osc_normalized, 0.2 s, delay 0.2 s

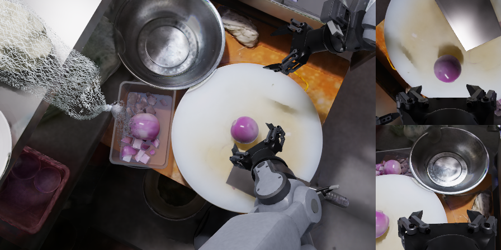R 588 -75 207, 30 51 -81, 86 -50 0, 88. L 400 29 194, 51 -11 -85, -28 92 -28, 89. Camera 337 207 1012, 15 -4 -99, -27 -96 0

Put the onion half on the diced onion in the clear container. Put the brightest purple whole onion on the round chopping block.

[0.001, -0.003, 0.000, -0.004, -0.001, 0.001, -0.99, 0.000, 0.000, 0.000, 0.000, 0.000, 0.000, -1.00]
